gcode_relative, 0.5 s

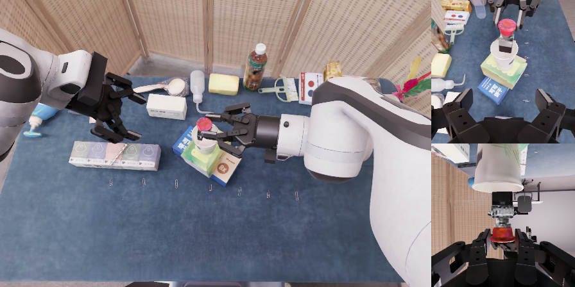R 513 48 281, 10 98 -19, -100 10 1, 34. L 507 213 295, 6 -64 -76, -100 -10 0, 85. Camera 261 20 819, 36 2 -93, 11 -99 2

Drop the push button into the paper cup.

T1 G91 G1 X0.0 Y-0.3 Z-31.6 A0.0 B0.0 C0.0 S24.1
T2 G91 G1 X0.0 Y0.0 Z0.0 A0.0 B0.0 C0.0 S84.5
